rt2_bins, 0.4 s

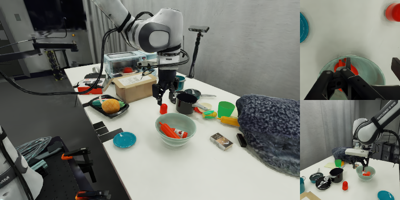R 571 11 145, 0 1 -100, 99 14 0, 69. Camera 212 -412 470, 47 72 -50, 84 -55 0

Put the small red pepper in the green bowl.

0 147 160 126 128 128 145 55
